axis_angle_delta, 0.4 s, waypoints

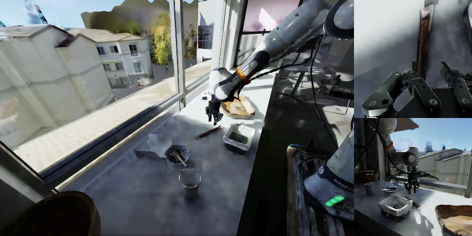R 554 -135 93, -1 1 -100, -90 43 1, 46. Camera 322 564 615, 50 -66 -56, -82 -57 -6

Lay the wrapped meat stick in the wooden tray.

position: 0.4 1.1 -5.1; rotation: -0.01 -0.02 -1.00 2.4; gripper: 4.6
